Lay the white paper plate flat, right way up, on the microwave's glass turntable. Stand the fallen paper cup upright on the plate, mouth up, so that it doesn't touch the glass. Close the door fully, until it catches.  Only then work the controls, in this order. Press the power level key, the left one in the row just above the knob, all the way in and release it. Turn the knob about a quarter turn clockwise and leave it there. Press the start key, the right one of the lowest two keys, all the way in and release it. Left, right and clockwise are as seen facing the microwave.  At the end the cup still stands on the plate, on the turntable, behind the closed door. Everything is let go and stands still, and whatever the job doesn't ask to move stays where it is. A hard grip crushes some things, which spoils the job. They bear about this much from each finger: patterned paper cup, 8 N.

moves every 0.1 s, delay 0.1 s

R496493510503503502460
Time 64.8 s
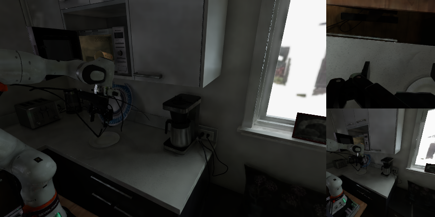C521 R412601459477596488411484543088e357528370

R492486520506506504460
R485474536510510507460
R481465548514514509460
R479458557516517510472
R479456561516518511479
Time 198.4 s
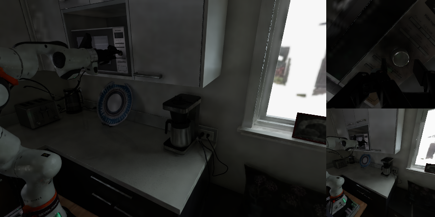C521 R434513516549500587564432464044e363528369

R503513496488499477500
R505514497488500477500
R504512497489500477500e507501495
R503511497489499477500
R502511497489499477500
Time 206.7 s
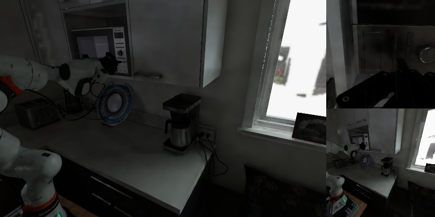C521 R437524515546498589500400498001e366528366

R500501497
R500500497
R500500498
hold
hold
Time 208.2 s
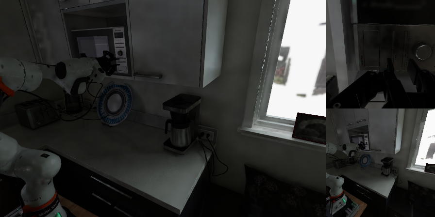C521 R435523511547499589501400499034e362530363

R487497473500500500540
R491499481500500500535
R494500485500500500521
R496500489500500500508
R497500490
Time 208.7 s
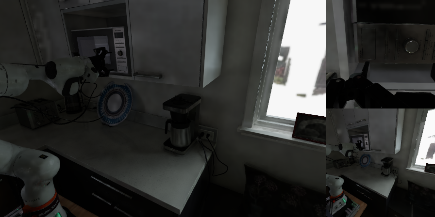C521 R430521504546499589501400499089e356534355

R497499490
R497498489
R496498488
R497498489
R498499492
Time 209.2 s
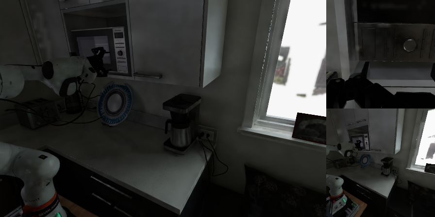C521 R428520501546499589501400499089e354536352

R500499494
R501500496
R502500498
R502500498
R502500498
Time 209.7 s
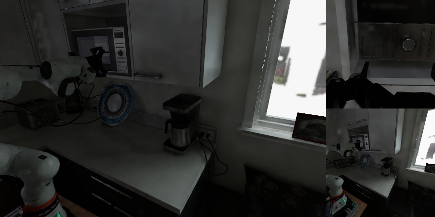C521 R428520500546499589500400499089e353537351

hold
hold
hold
hold
hold
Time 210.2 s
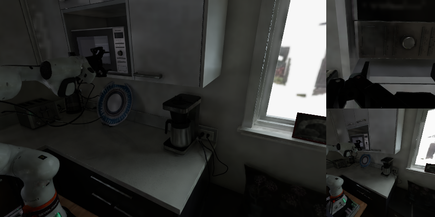C521 R428520499546499589500400499089e352537351

hold
hold
hold
hold
hold
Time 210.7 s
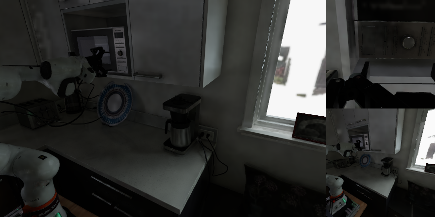C521 R428520499546499589500400499089e352537351

hold
hold
hold
hold
hold
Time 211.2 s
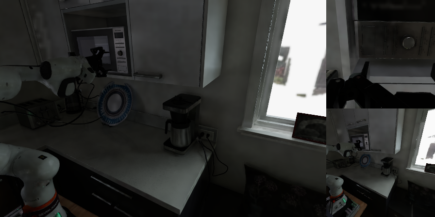C521 R428520499546499589500400499089e352537351

done
